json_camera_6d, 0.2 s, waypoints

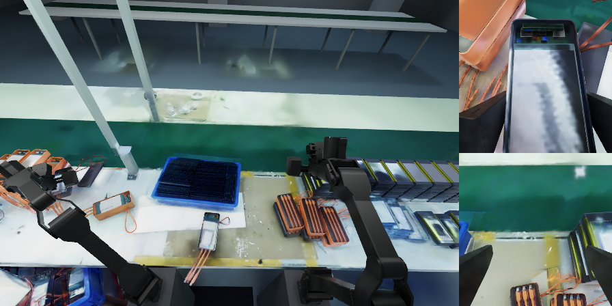R 281 40 710, -3 -10 99, 100 4 4, 86. L -737 134 842, -24 11 96, 92 -28 26, 63. Camera 815, 3 -68 -73
{"right": {"position": [0.281, 0.040, 0.710], "rotation": [0.043, -0.994, -0.103, 0.998, 0.039, 0.039], "gripper": 0.086}, "left": {"position": [-0.737, 0.134, 0.842], "rotation": [-0.294, -0.955, 0.031, 0.925, -0.276, 0.263], "gripper": 0.063}}

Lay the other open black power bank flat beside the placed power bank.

{"right": {"position": [0.281, 0.040, 0.710], "rotation": [0.043, -0.994, -0.102, 0.998, 0.039, 0.039], "gripper": 0.086}, "left": {"position": [-0.727, 0.128, 0.822], "rotation": [-0.289, -0.957, 0.019, 0.923, -0.274, 0.269], "gripper": 0.052}}
